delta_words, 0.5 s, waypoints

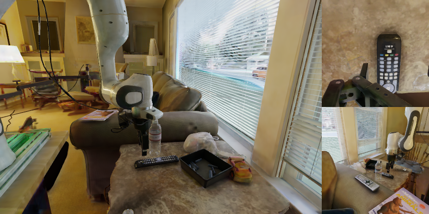R -75 400 654, 0 100 0, -29 0 96, 88. Camera 483, 1 28 96, 100 -2 0

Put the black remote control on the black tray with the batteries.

R right 7 down 67 away 2 tipaway 0
